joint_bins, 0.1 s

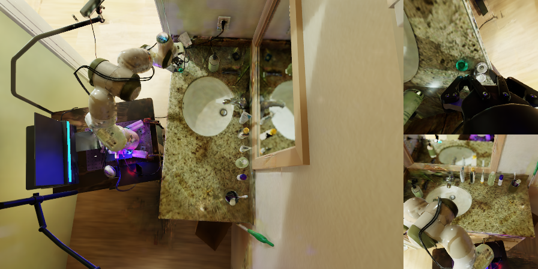R joints 34 25 16 -121 -15 154 9, 394 475 10, 10 12 -99, -77 64 0, 55. Camera 452 -299 1311, 3 19 -98, 99 -16 0

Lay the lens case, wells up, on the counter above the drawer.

128 127 128 128 128 128 129 148
